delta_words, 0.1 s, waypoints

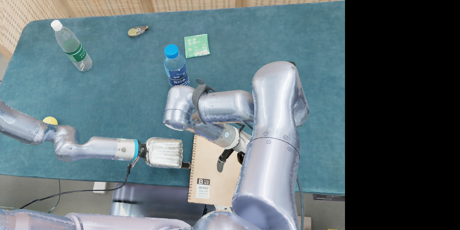R 42 799 236, -50 86 -15, 81 52 28, 83, tips -26 80 127, -36 156 133, -33 84 76, -47 88 63, -61 83 52. L -144 826 263, -10 100 1, 99 10 -13, 83, tips 5 82 130, 18 154 144, 24 80 83, 42 84 81, 55 82 65. Camera 858, -14 88 45, 99 16 0

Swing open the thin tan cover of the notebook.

R right 2 down 8 near 10 tipnear 1 cw 6 tipleft 1 close 2t500500500i500501500 L right 0 tipaway 0 close 2t500500500i500500500
